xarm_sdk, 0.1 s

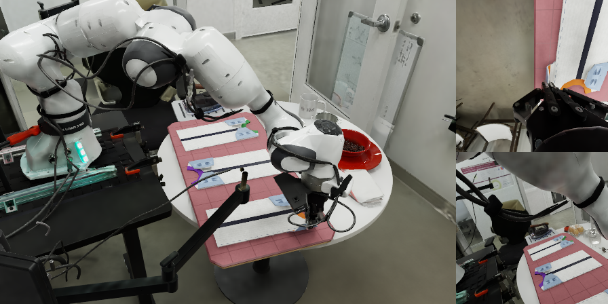R 540 -455 73, 0 0 -100, 21 98 0, 4. Camera -33 -1011 894, 38 71 -59, 88 -47 0
arm.set_servo_cartesian([539.9, -455.4, 72.7, -179.9, -0.1, 168.0])
arm.set_gripper_position(40)

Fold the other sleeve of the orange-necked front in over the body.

arm.set_servo_cartesian([549.2, -425.5, 90.1, -179.9, 0.0, 168.0])
arm.set_gripper_position(2)
